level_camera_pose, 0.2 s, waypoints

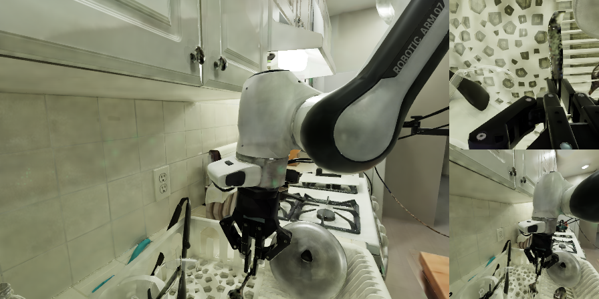R 45 283 367, -7 100 3, 91 8 -41, 12. Camera 401, 0 17 99, 100 2 0
R511571342493600503591508459012

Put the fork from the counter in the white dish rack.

R506580342493600503592508461000
